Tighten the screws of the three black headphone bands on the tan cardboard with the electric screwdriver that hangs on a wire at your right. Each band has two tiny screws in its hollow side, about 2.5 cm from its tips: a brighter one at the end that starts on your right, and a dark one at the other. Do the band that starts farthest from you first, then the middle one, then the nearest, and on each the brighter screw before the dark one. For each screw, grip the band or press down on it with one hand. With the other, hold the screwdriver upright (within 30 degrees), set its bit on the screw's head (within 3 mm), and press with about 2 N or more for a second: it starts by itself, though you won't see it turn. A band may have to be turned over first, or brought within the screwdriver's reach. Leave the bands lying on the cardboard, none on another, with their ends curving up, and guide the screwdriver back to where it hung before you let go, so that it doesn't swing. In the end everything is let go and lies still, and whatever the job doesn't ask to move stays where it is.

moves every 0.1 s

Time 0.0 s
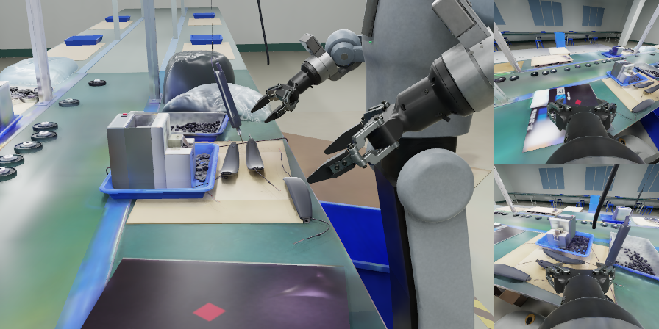C519 R503596610422558475468498595103e651551618 L519562418424559526532499595104e660530430

R499499502 L498503510500503500500
R499498504500499499500 L495506520499506500500
R498497508499498498500e494491522 L490512543499513499492e493476482
R496495512499498497500e492488528 L486517559498518499492e486470473
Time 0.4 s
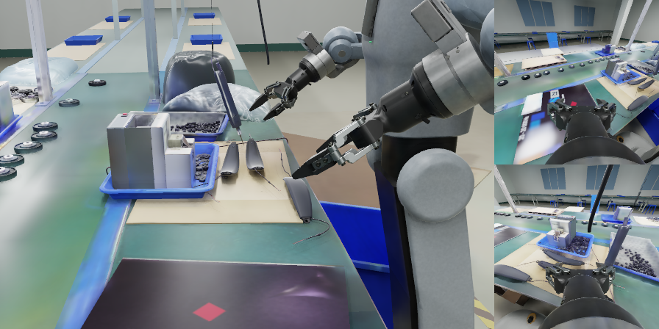C519 R502595611424558472466500594103e650550623 L516565428427559534543500590100e657526426

R497495518499497495493 L486522567498520497488
R496493520499496495494 L486521569498521498492
R493491525499496495491 L485520570498521499489
R492490526498496494494e480473543 L485520569498521499493e450484458
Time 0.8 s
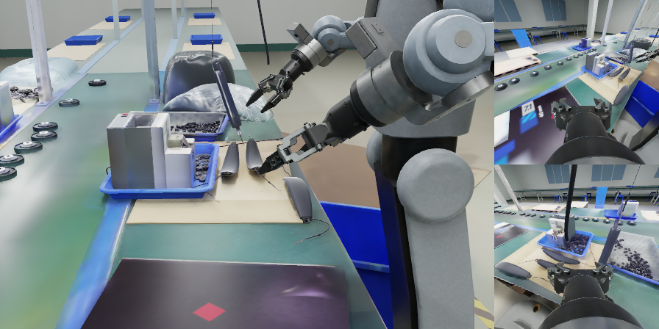C519 R500591618430563466460506592095e643545635 L509573455441562551567502575087e643520411

R492489528498496494491e479464545 L486520569498521498490e439481457
R495492529499495493494 L487521569498521498493
R495492528499495494492 L487521568498521498489
R493491528499496494494e477467531 L486521566498520498492
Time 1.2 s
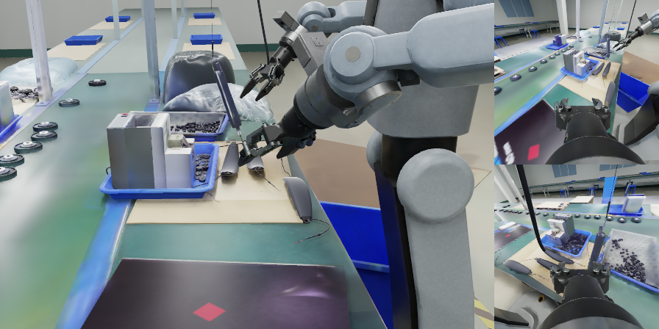C519 R497587628438567459454512588086e634534650 L503581483460565564586502551076e612512396

R493491528498496493492e476461531 L485521564498520498489
R494492528498496493494 L485521563497520498493
R494492527498497494492 L484522562497519499490
R494493525498497494494e475471519 L484522562497519499493
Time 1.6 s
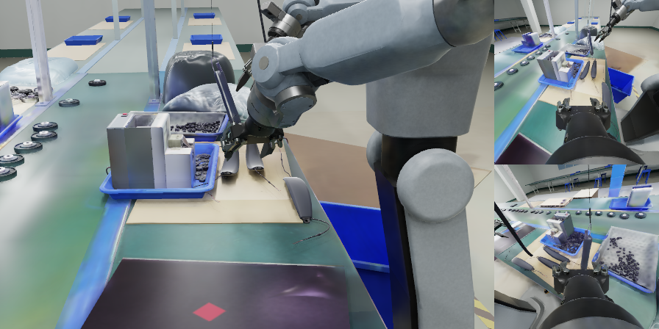C519 R495583637447571453450519584078e624523660 L497589510481568571597502525064e570505396

R493495520499497495492e477470517 L484523562497520498489
R495500517500497496495 L481521562498520499493
R495502510499498497494 L481521556498515499492
R495502506 L481522550498511499495
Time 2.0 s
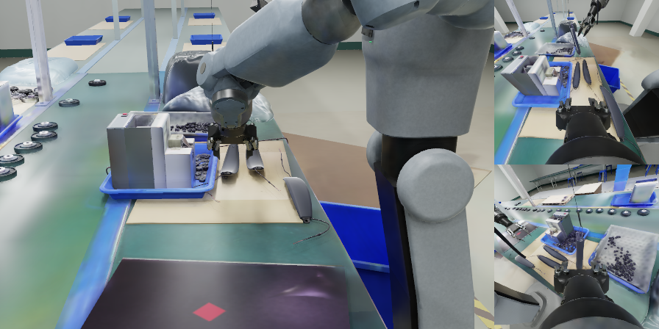C519 R492582642453573450448522582071e617516665 L492598535500571571600501499054e536505412

R496504501500500499495e492485505 L486521541499506499500
R498505498e493483504 L487519533
R499505499 L491515521
R500503499 L494510515
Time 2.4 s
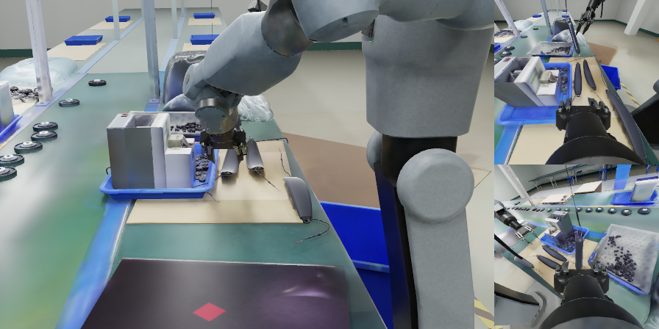C519 R491583642453573450448523582067e615512666 L488604547503571570600500495052e525509423

L496505507
Re498495501 L498502503
Re498495501
hold
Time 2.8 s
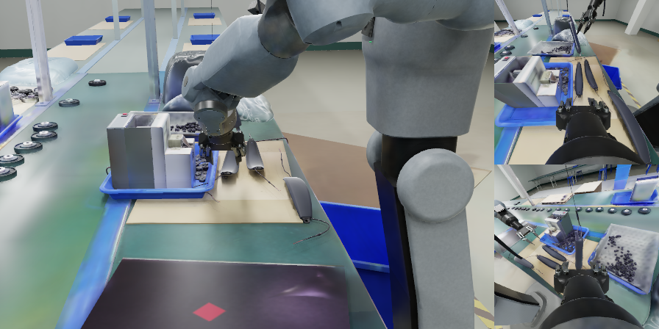C519 R492584642453573450448523582067e615511666 L487605549503571570600500496052e523510425

hold
hold
R496505496500500500495 L500505507500500500491
R493510493500500500495 L501511513500501500491
R490519487499499500488 L503520521500501500490
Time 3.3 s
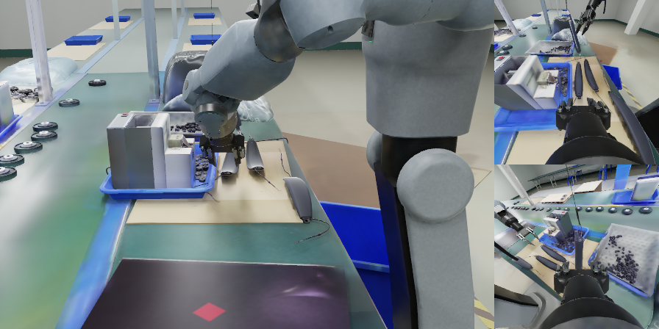C519 R489587640453573450448523582062e612510667 L488608552504571570600500495044e521512428

R486522484500500501490 L501525526500500500494
R489520487500500500492e482492506 L502523524
R492514489e484491505 L500518518e488505520
R496511495 L498511510e491497515
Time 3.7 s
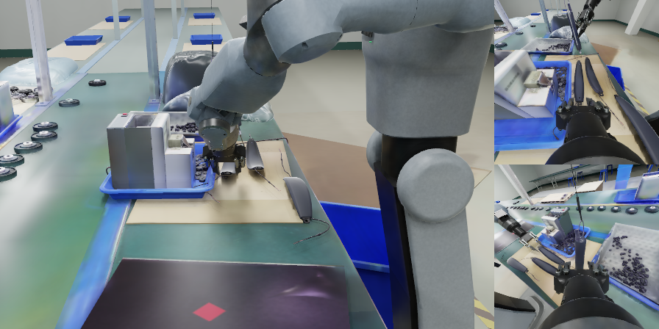C519 R485593635453572450447522582053e606509669 L489616561504571571600499495040e516517436

R498507498 L499508505
R500504500500500499460 L498503501500500501460
R500503500500500499460 L498502499500499501460
R501502501500501500460 L500502498500500500468
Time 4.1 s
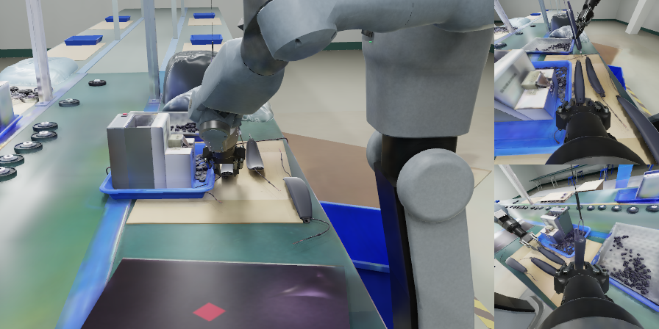C519 R484594634453573450447522582030e605508669 L488617563503571571600500495033e515517438

R502501501500501500471 L501502498499500500468
R502502500500500499471 L500502498499500500468
R501502500500500499471 L500502498
L501501499
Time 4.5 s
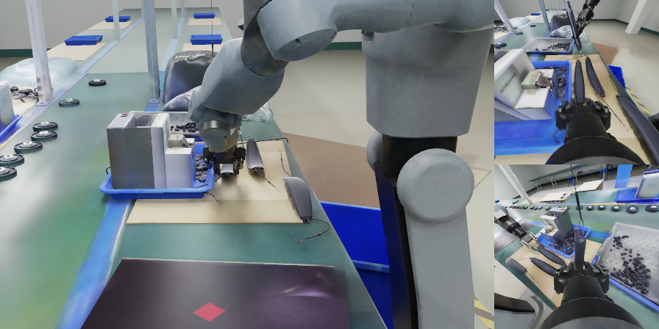C519 R484594634453573450448522582030e605508669 L488617562503571571600500495033e515517438

R502501501 L500501499
R502501501
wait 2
R501496500
R501491500
R499481494499498502490 L500501499499500500490
R497471488498496505490 L500501499498500500490e496490506
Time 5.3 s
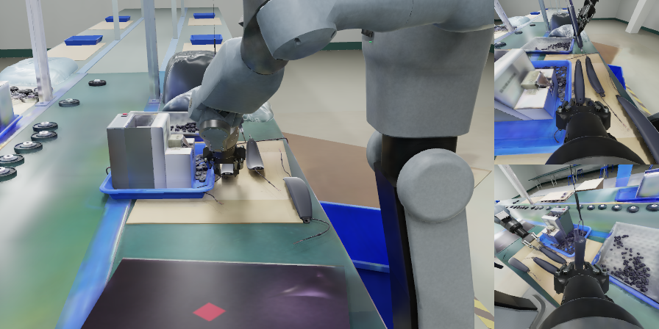C519 R486591633454573449447523582030e607508668 L488617562503571570600500495033e515516438

R497469473497492510490 Le495488507
R498470461497489514490 L500501500498500500490
R500474451496487515490
R501476449495486516490
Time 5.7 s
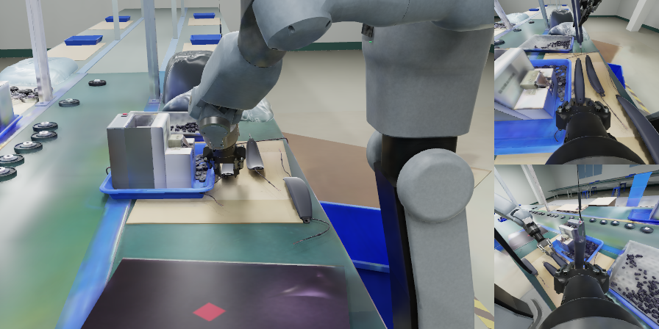C519 R486581619450562439432516572030e610509667 L488617562504573569600500495033e514514440

R501484457496488513490
R501491467497490510490
R499499481498494506490
R499505491499498503490
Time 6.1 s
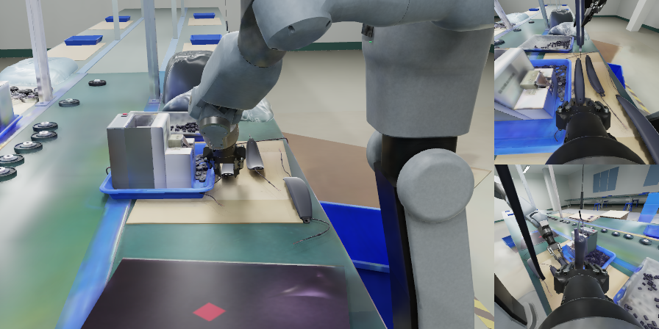C519 R487579608451554431423511563030e609510668 L488617562504573568600500495033e514513440

R498506498 Le497491505
R498505499 Le497491505
R498502499
R498501499
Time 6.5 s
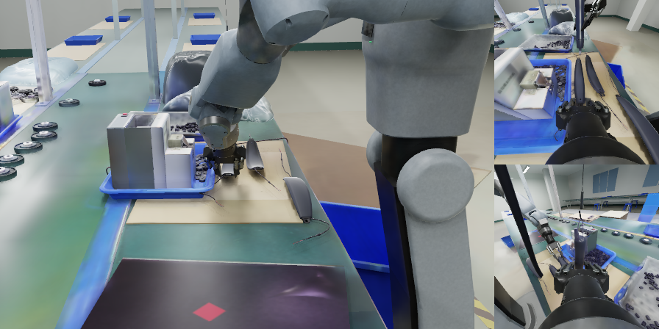C519 R487582607451554431423510563030e608510668 L488618562504573568600500495033e513512441

R498499499
R498498499
R498498499
R498498499
R499498499
R499498500
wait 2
R497498498
R494498496
R495500497
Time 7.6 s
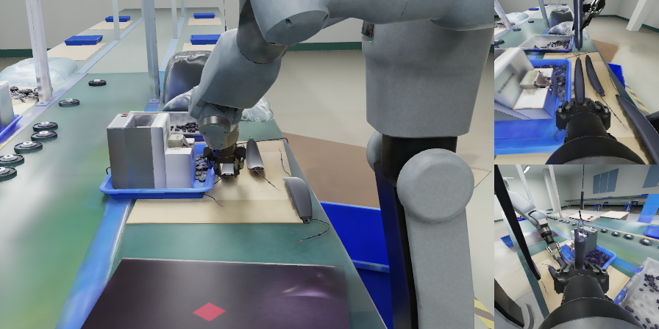C519 R485582607451553431423510563030e607510668 L488618562504573568600500495033e513512441

R498503499
R500506500
R500509500
R501508501
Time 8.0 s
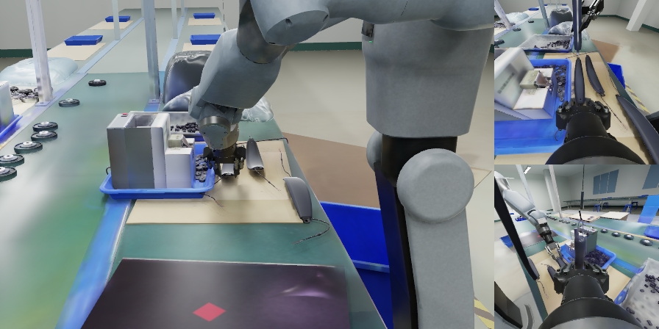C519 R485583606450553431423509563030e606509669 L488618562504573568600500495033e513512441

R502507502
R503506503
R504508504
R504507504
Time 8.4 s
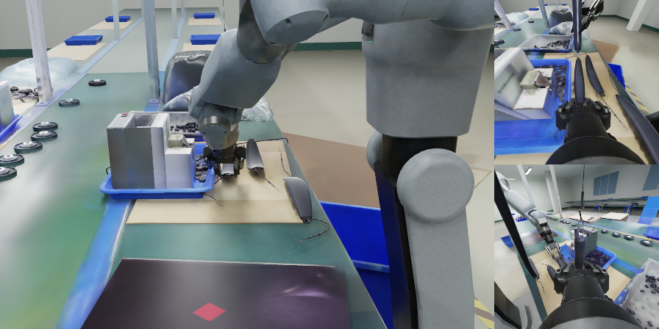C519 R485583606450552431422509563030e605509669 L488618562504573568600500495033e513512441

R503507503
R503507503
R503507503
R503507503
R503507503
R503506503
R503506503
R503506502
R503506502
R503506502
R503505502
R503505502
R503506502
R503506502
R503505502
R503505502
R503505502
R503501502
R503496501
R502490489499498499490
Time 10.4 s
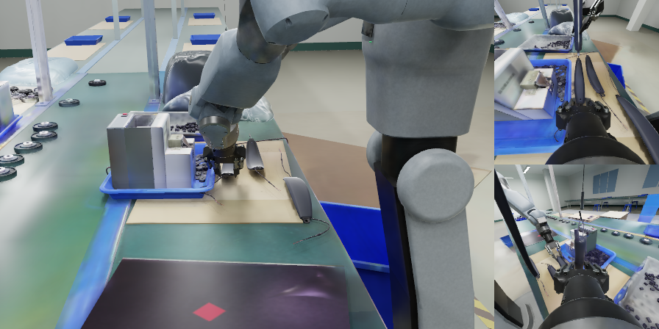C519 R485583607451553431423510563030e605509669 L488617562504573568600500495033e513512441

R500484476498496501490
R499485456495493502490
R498489445494491503490
R500494438494490502490
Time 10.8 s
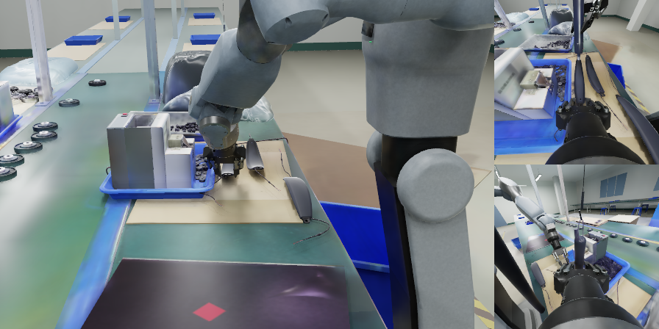C519 R485580591456548424417512555030e599509670 L488618562504573568600500495032e513512441

R501496439494491502490
R502496440494491502490
R503497443495491501490
R503502457496493501490
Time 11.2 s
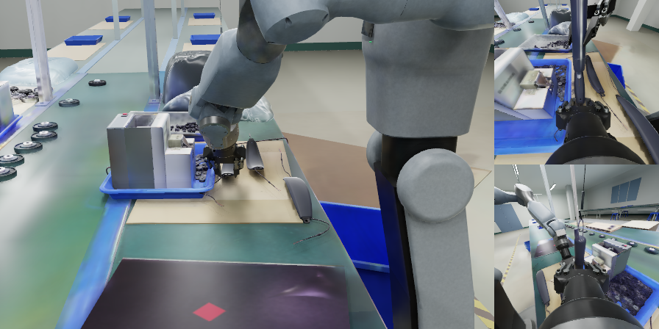C519 R484578568464541416411512545030e583508672 L488618562504573568600500495032e513512441

R503507471497495500490
R502510487
R501508496
R501506500
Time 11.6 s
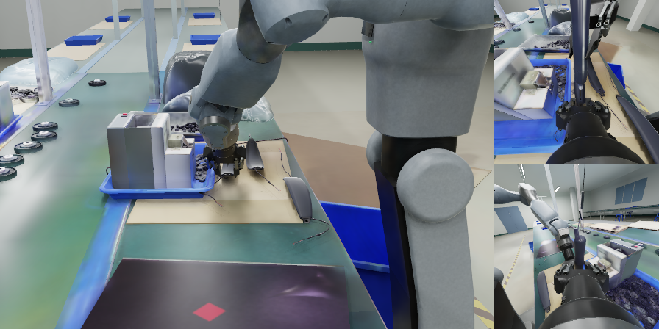C519 R485581564466540415410513542030e576507671 L488618562504573568600500495032e513512441

R501504499
R501501498
R501500498
R501500498
R501500498
R501500499
R501499499
hold
R501500498
R501500496
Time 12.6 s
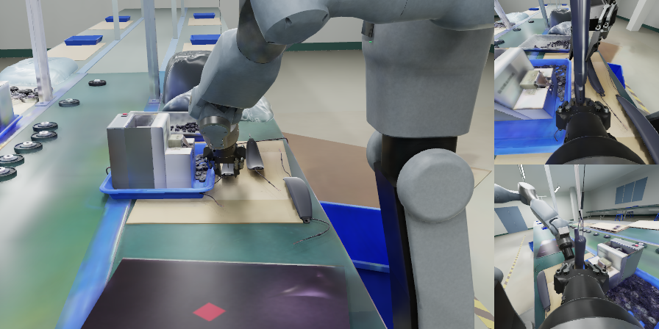C519 R485582563466540415410514542030e575507671 L488618562504573568600500495032e513512441

R501502497
R500505499
R500506500
R499506501
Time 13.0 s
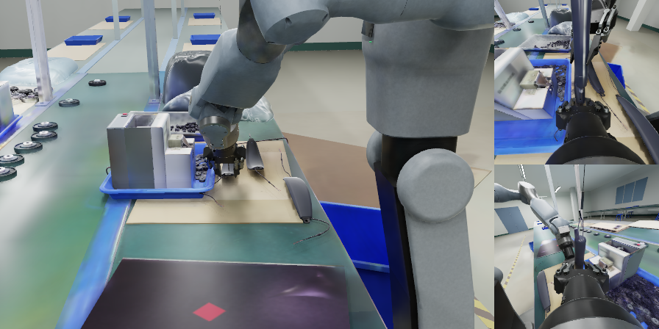C519 R485584562467539414410514542030e574507671 L488618562504573568600500495032e513512441

R500505501
R500505502
R500504502
R499504502
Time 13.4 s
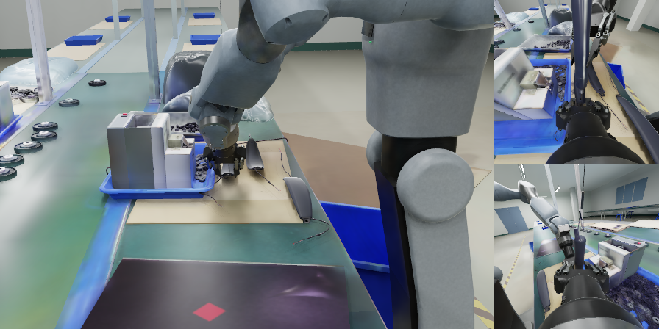C519 R486585563467539414410514541030e573507671 L488618562504573568600500495032e513512441

R499504501
R499503501
R500503502
R500503502
R499503502
R499503502
R500503502
R500503502
R499503502
R499503502
R500503502
R500503502
R499503502
R499503502
R499503502
R499503502
R499503502
R499503502
R499494501
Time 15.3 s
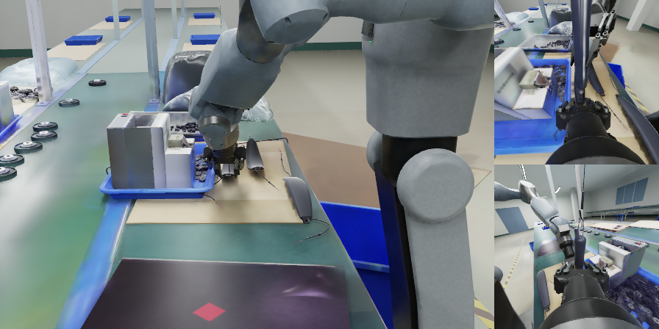C519 R486585562467539414410514541030e573507671 L488618562504573568600500495032e513512441

R499485500
R498486500 L499499500
R496489499 L499499500
R497500500
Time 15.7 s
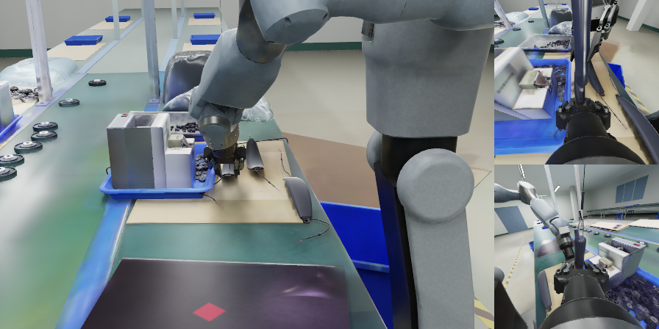C519 R485583563467540415410514542030e575507671 L488618562504573568600499495032e513512441

R497504500
R498505500
R499505501
R499504501
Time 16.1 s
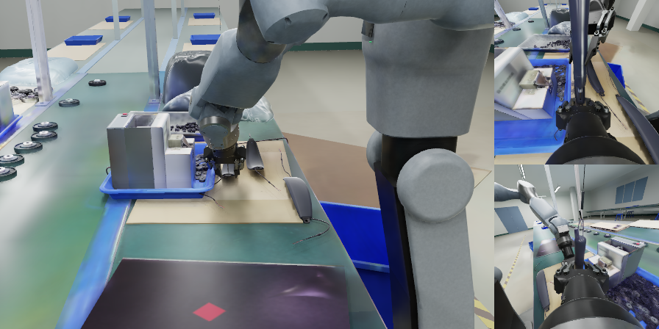C519 R485584563467540415410514542030e573507671 L488618562504573568600499495032e513512441

R500504500
R500503501
R500503501
R500502501
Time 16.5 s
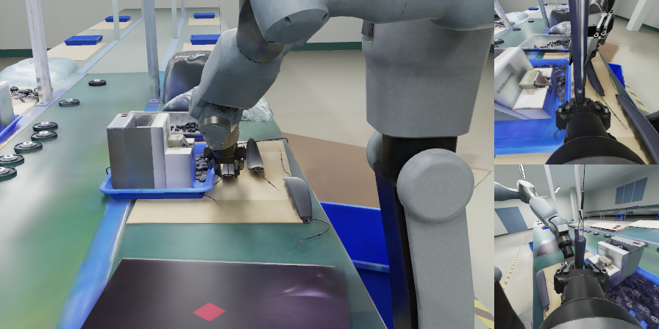C519 R485585563466539414410514542030e573507671 L489618562504573568600500495032e513512441

R500502501
R500502501
R500502501
R500502501
R500502501
R500502501
R500502501
R500502501
R500502501
R500502501
R500502501
R500502501
R500502501
R500502501
R500502501
R500502501
R500502501
R500496501
R500491501
R501480506
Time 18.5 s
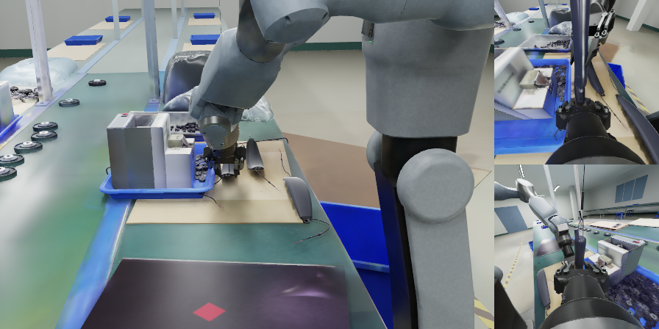C519 R486584564467541415410515542030e576507671 L488618562504573568600500495032e513511441

R501469509500501501490
R503473526502504501490 L500500500500500500505
R507480539504506500490 L500499499
R509488551506508499490 L500493493500500500514
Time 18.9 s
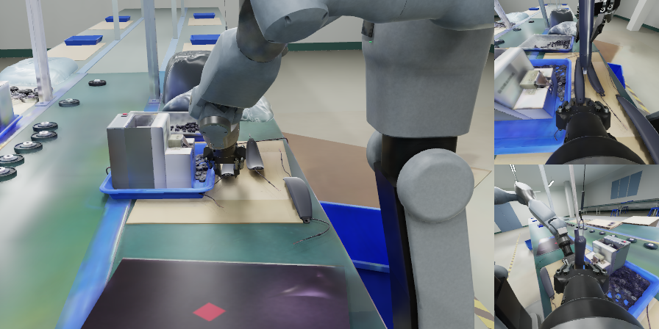C519 R489578577463546419413515548030e593509671 L488617562503573568600500495034e513511440

R510488553506508499490 L499487488500500500506
R510490555505508499490 L506479483500500500506
R510491555505508499490 L512474481500499500500
R509493556506509499490 L527476490501497499508
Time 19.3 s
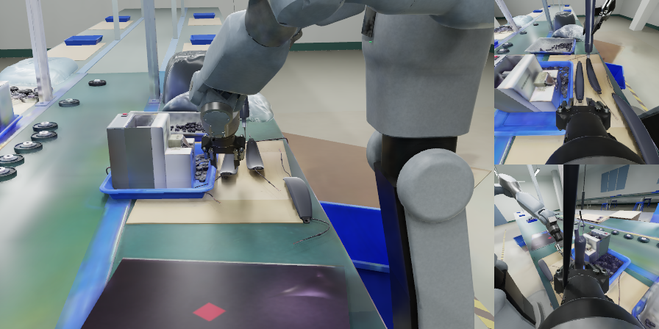C519 R494576599456554428420513558030e612511667 L488609555500573568600502499041e517505433

R509494555506509499490 L539481499502496499507
R507494541504506499490 L547489506502496498507
R504495528503504499490e515506493 L544494508502496498500
R501496512e507506496 L535498507502498498500
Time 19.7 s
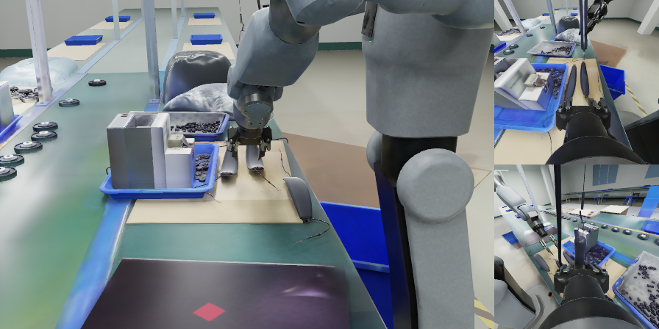C519 R497575613453559435425511565030e621511663 L501605556494572570600501506048e522505427

R498496505 L527500505
R498496500 L514500502
R498496500 L509500501
R498496500 L505501500
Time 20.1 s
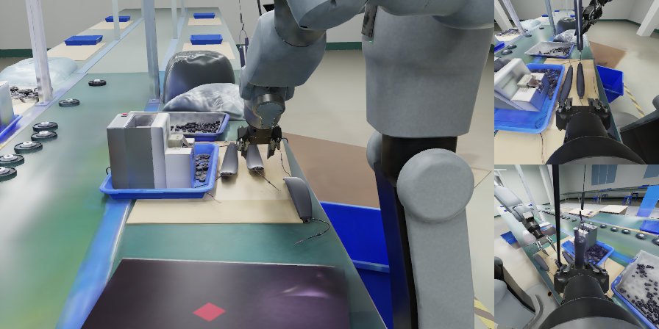C519 R497575614453559435425511565030e622512663 L505605557495571570600501507049e522506426

R498496500 L506501500
R499497500 L506501500
R499498500 L504501500
L503501500
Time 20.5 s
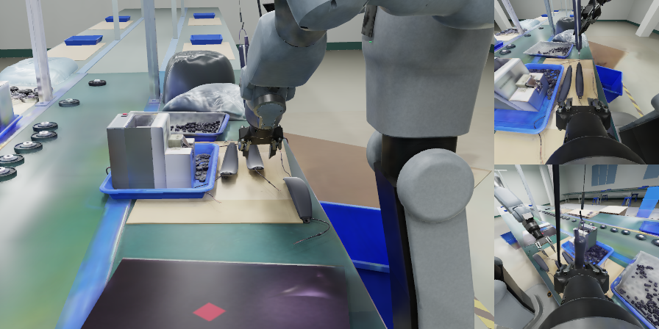C519 R497575614452559435425511565030e622512663 L506605557495571570600500506049e522506426

hold
hold
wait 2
R500505500 L500506506
R501509501 L499512513
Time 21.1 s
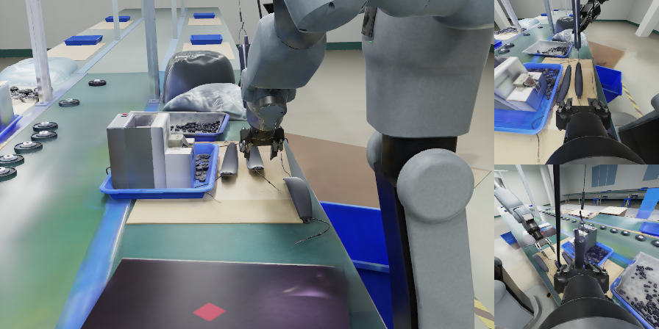C519 R497575614452558435425510565030e621512663 L507607558496571570600500506049e521508428

R501515501 L497520522
R501518501 L495524527
R502515500 L496522523
R502512500 L495516518
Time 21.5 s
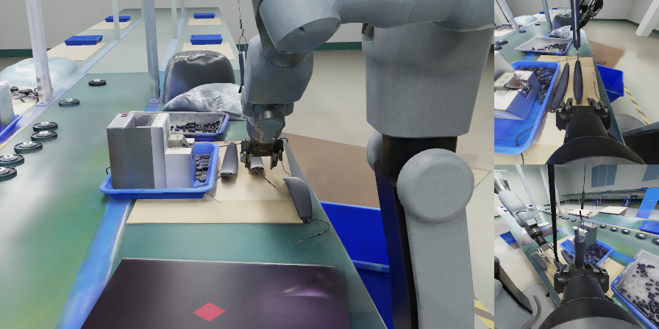C519 R496579614451558435425510565030e621512663 L507615567496571570600499506049e516514436

R502508500 L495510512
R502507500 L496506509
R502506500 L496502504501499501460e495495508
R501505500 L496499503501499501460e496493506
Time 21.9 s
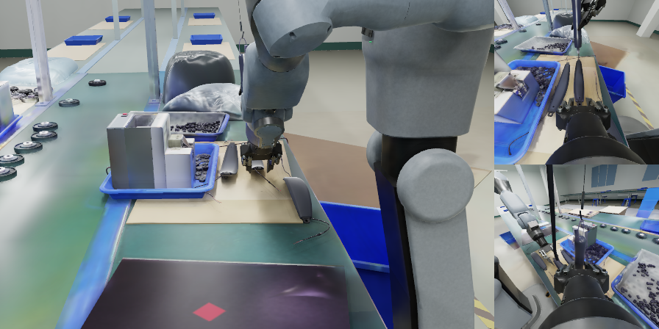C519 R496580614452558435425510565030e620512663 L506618570496571570600499507035e514516440

R501504500 L497499500500500501461
R502504500 L499499501500500501470
R502504500 L499499502500500501470
R502504500 L499499502500500501470
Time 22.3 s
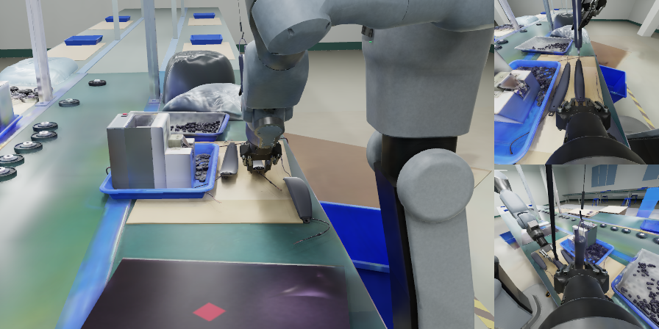C519 R497581614452558435425510565030e620512663 L506618570495571570600500507030e513515441

R501503500 L499499501498500500490
R501502500 L499499500497500500490
hold
hold
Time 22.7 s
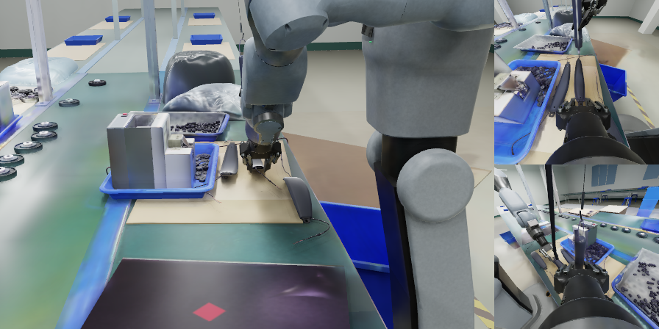C519 R497581614452559435425511565030e620512664 L505618570495572569600500507030e513514441

hold
hold
R499501500
R497503501
R497506501
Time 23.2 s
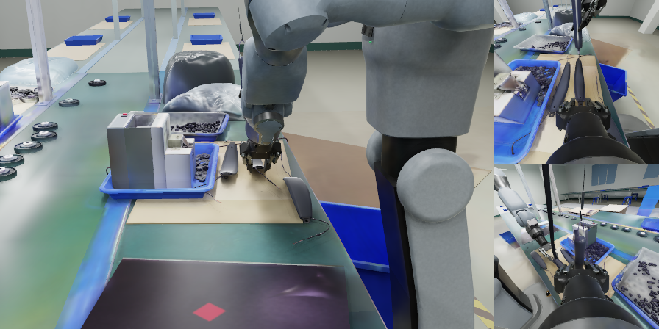C519 R496582614452559435425511565030e619512664 L505618570495573568600500507030e513514442

R498508501
R499507500
R499505500
R500503501
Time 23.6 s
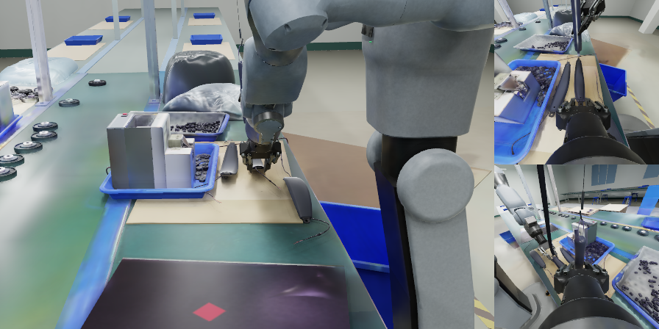C519 R496585614452559435425511565030e618512664 L505617570495573568600500507030e513514442

R500502502
R501503502
R501504503
R501503503
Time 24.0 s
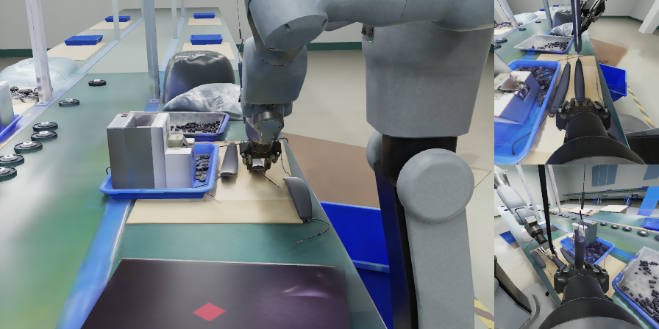C519 R496585614452558434424511565030e618512664 L505617570495573568600500507030e513514442

R501503503
R501503502
R501503502
R501503502
R501503502
R501503502
R501503502
R501503502
R501503502
R501503502
R501503502
R501503502
R501503502
R501503502
R501503502
R501503502
R501503502
R501498502
R501493501
R501487490499499500490
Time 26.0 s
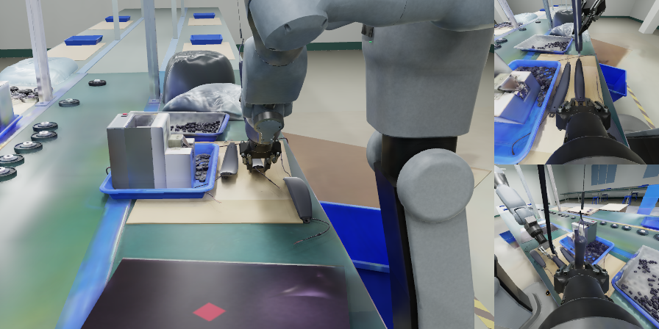C519 R497584615452559435425511565030e618512664 L505617570495573568600500507030e513514442

R501482476498496501490
R503485457496493502490
R503489446494492502490
R505492439493491502490
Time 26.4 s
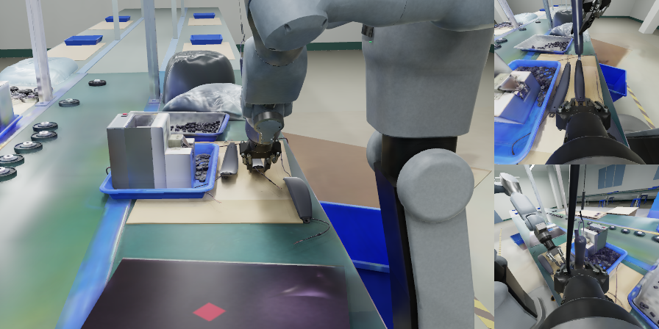C519 R498580598457555428420514558030e615512665 L505617570495573568600500507030e513514442

R506494439494491502490
R506495440494491502490
R506495442494491501490
R505499457495493501490
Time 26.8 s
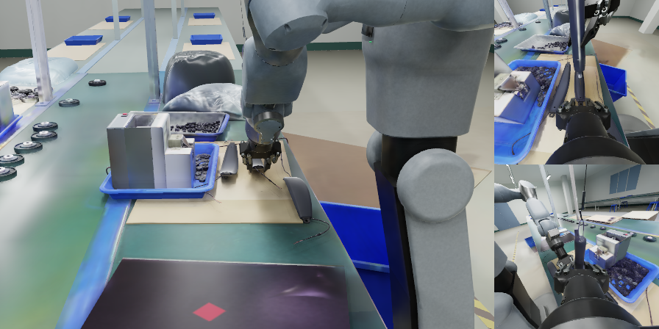C519 R500579576465548420414517547030e606511669 L505617570495573568600500507030e513514442

R504504471497495501490
R502507487
R501506495
R500504499
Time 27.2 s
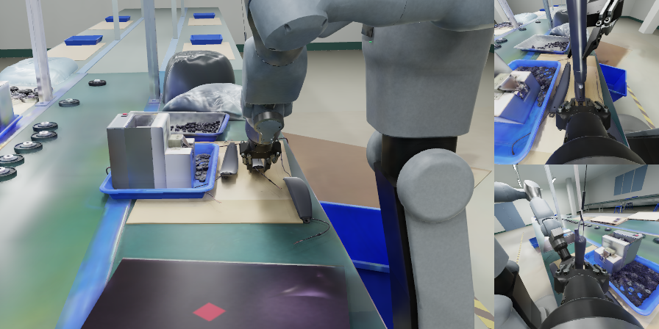C519 R501582571467547418412517545030e600510670 L505617570495573568600500507030e513514442

R500502500
hold
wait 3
R499500498
R499500498
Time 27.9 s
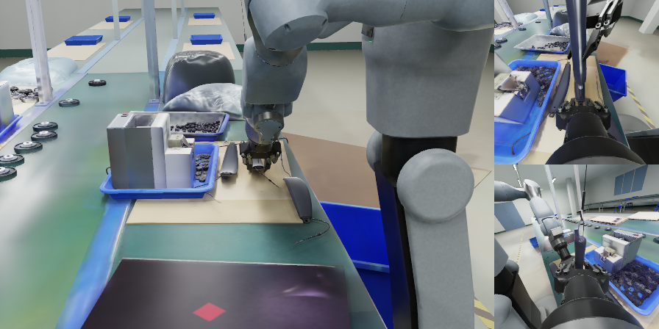C519 R501582571467547418412517544030e599510670 L505617570495573568600500507030e513514442

R499503499
R499505500
R499506500
R500505500
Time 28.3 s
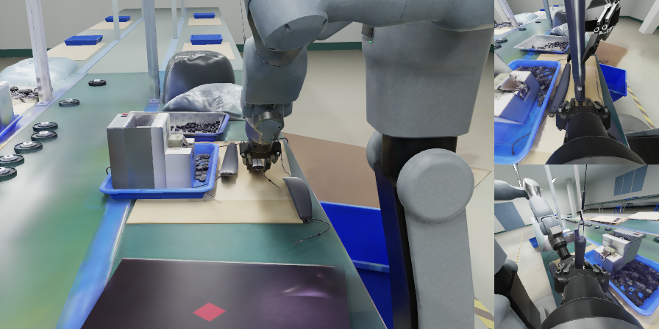C519 R500584571467546418412517544030e598510670 L505617570495573568600500507030e513514442

R501505500
R501504500
R501505501
R501505502
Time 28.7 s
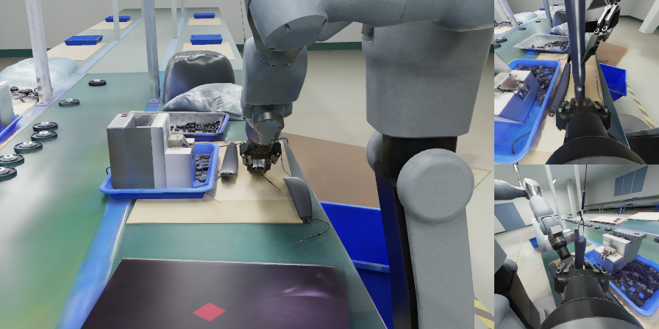C519 R501584571467546417412517544030e597510671 L505618569495573568600500507030e513514442

R501505502
R501504502
R501504502
R501504502
R501504502
R501504502
R501504502
R501504502
R501504502
R501504502
R501504502
R501504502
R501504502
R501504502
R501504502
R501504502
R501504502
R501504502
R501499502
R501494502
